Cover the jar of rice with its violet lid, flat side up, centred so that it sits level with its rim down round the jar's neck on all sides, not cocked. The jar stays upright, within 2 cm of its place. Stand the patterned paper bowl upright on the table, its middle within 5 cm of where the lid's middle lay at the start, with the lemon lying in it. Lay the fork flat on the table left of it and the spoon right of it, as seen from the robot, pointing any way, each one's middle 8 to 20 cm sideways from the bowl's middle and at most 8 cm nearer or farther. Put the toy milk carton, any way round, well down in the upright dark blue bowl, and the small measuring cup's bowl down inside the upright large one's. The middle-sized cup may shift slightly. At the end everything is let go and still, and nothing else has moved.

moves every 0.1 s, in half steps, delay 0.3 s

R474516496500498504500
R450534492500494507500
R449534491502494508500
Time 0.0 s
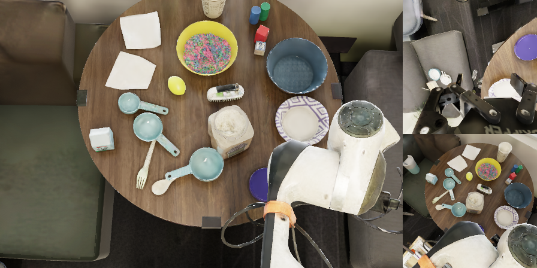C573 R581751304523597496406523526088e525691193

R440546490504494509500
R439554488505494510500
R438560487504494512500
R435568487504494512500
R433572486506494513500
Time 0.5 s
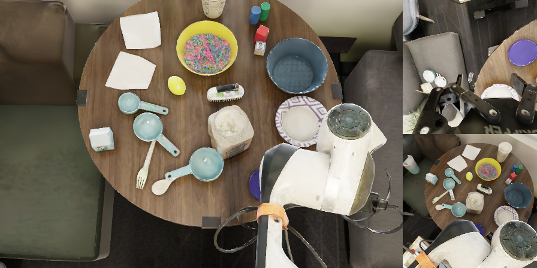C573 R574759303519598495404519522088e525691192

R435568487507494511500
R436570486507494511500
R433570486507494511500
R438566487507494511500
R435568487507494511500
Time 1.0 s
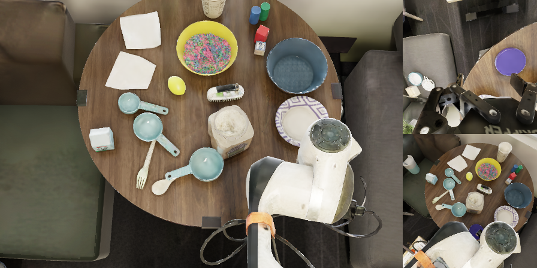C573 R564772301512599496402513518088e525692189

R438564487507494511500
R441558489507496511500
R454544490506496509500
R460534492505498508500
R465528495506498506500
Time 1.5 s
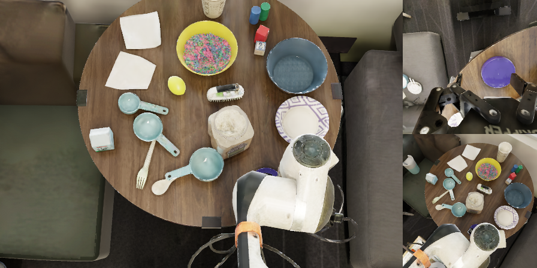C573 R553786299506600497401506513088e526692186

R467522496506498506500
R471520498506498506500
R473516497506498506500
R476512497506498506500
R478512498506498506500
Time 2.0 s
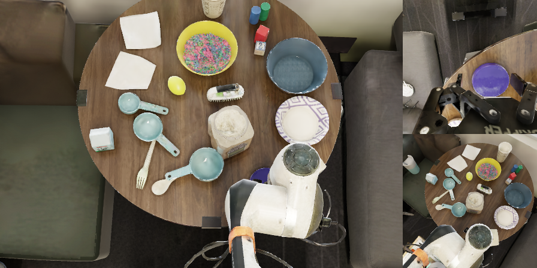C573 R549792298503600497401504512088e526693186

R478510498506498506500
R479510499504498505500
R482504498504498505500
R486500500504498505500
R487498501505500503500
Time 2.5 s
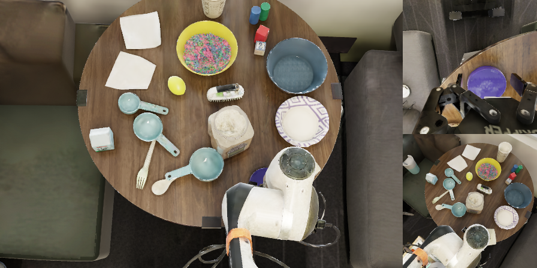C573 R546795297502600498401502511088e527693186

R489496503505500503500
R489496503
R490496501
R491496499
R494498498
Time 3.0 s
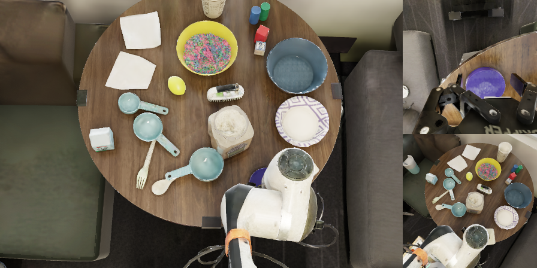C573 R545796297501600498401501511088e527693186

hold
hold
hold
hold
hold
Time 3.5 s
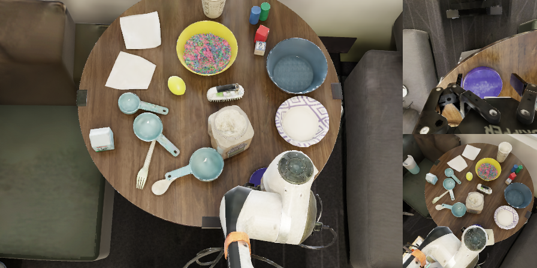C573 R544796297500600500401500511088e527693184

hold
R501506503
R501512503
R501518503
R502522501
R501524503
R502524504
R502524504
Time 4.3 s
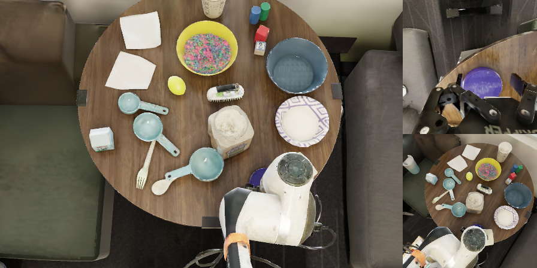C573 R544797297500600501401500511088e527693184

R502524504
R502518504
R502520504
R502520504
R503522502
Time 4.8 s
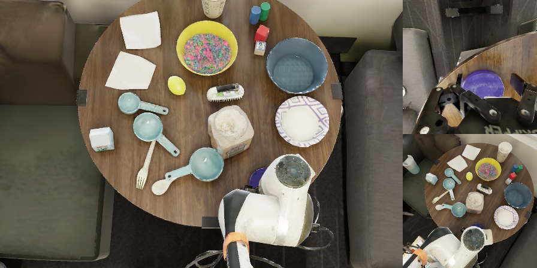C573 R544800297500600501401500510088e527693185

R503522502
R503522502
R505522503
R505520503
R505518503
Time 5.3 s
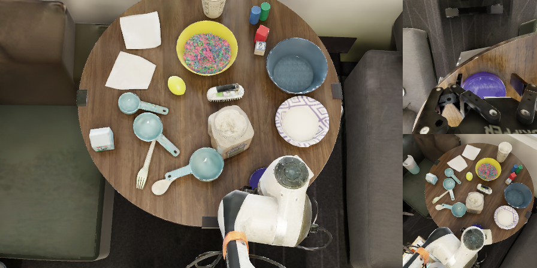C573 R543803297500600501401500510088e527692187

R505516503
R505514503
R506514502
R506514502
R506514502
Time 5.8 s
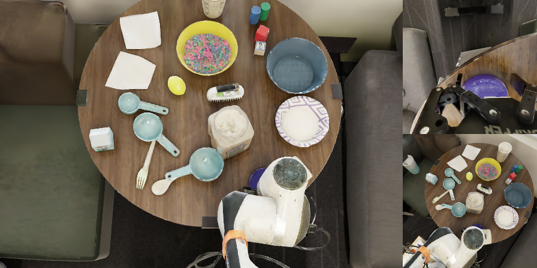C573 R543806297500600501401500510088e527692189

R506514502
R506514502
R506514502
R506514502
R506514502
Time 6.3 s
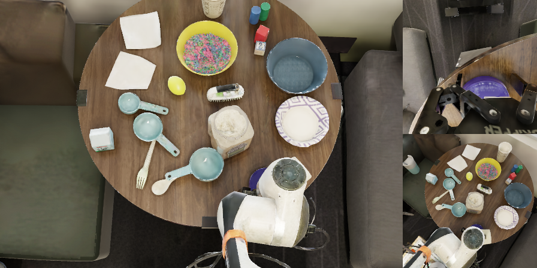C573 R543808297500600501401500510088e527692190

R506514502
R506516502
R500500500500500500500
hold
hold
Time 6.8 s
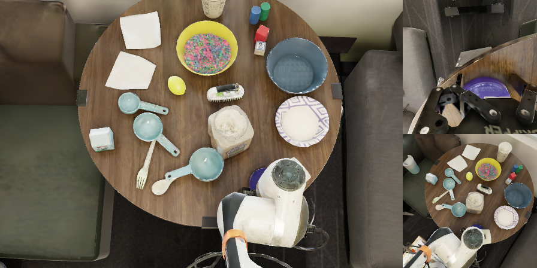C573 R543809298500600501401500510088e527691190

hold
R501496506
R501494513
R503494514
R504494519
R504496524
R505498522
R504500524
R504502524496500500500
R504502524
R505500522
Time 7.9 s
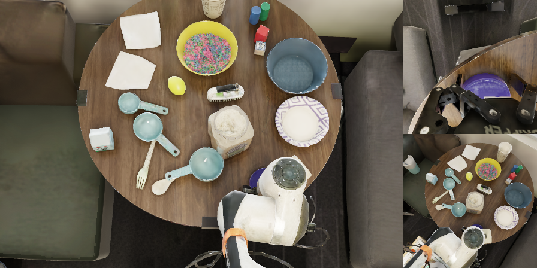C573 R543808299500600502401500510088e527691191

R503500518
R502500515
R501500513
R503500511
R503500511
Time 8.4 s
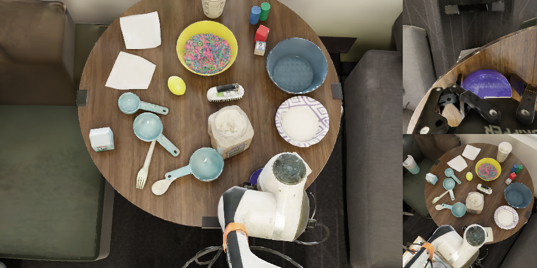C573 R544808301500600501401500510088e528690194

R501500510
R501500506
hold
hold
R500500496
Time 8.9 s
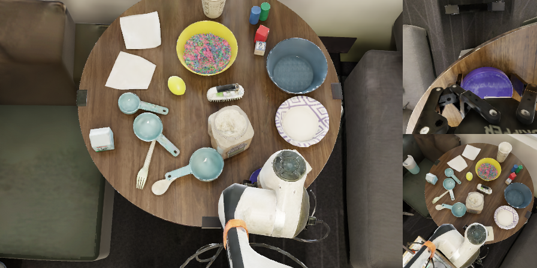C573 R544808302500600501401500510088e528690195

R499500494
R499498494
R499498494
R500498496
hold
hold
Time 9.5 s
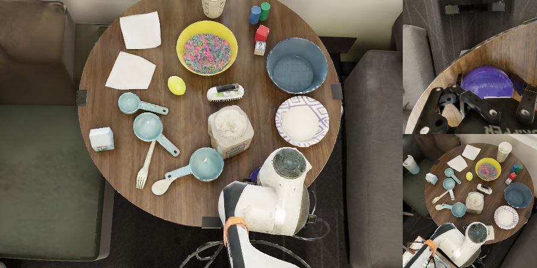C573 R544808303500600500401500510088e528690196

hold
R500498500500502500481
R500498500500502500481
R500498500500500500483
R500500500500500500483
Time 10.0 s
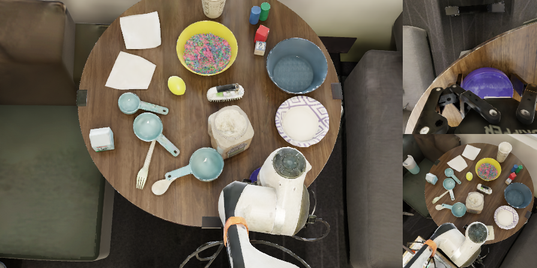C573 R544808303500600500401500510087e528690196

R500500500502500501483
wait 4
R500472500
R500446500
R497406501
R495378504
R491360511
R486356515
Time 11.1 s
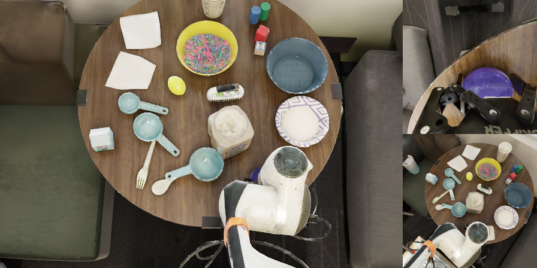C573 R544804303500600500401500510087e528690194

R480360525
R474366533
R464376550
R457386565
R451414578494502498490
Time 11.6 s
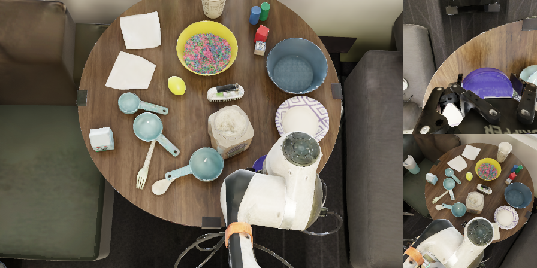C573 R542776305499600502400499510087e527692187

R448440586492502497490
R451464589491502499490
R449484593491502499490
R449496593491502499490
R453504586494502498490
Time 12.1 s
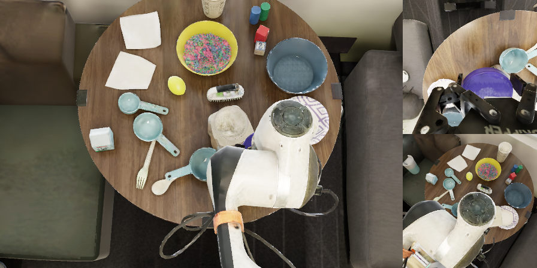C573 R533757315500600503400499509087e527691193

R462506571494502498490
R469510561
R474510552
R476512546
R479512541
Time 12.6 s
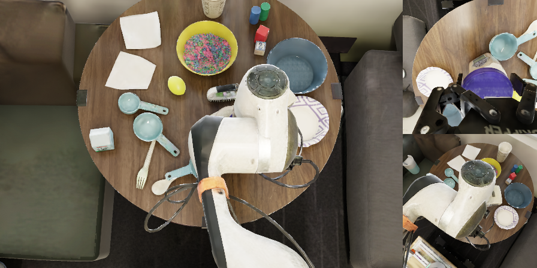C573 R525756327500600501400500509087e527689206

R479512537
R483512534
R484512533
R484512533
R484512533
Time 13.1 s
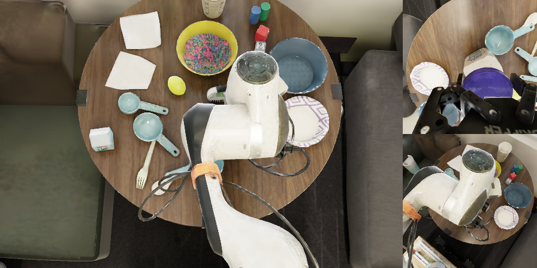C573 R522757332500600501400500509087e527689212

R487512528
R490512524
R493510519
R494510517
R495508516
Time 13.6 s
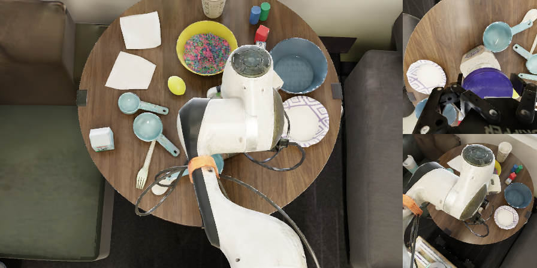C573 R520758334500600500400500509087e527689214

R495510516
R496508514
R499508513
R502504508
R504500505
R503498502
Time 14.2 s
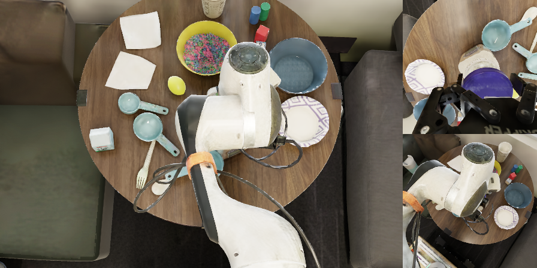C573 R519759336500600499400500510087e527689216

R503498499
hold
hold
hold
hold
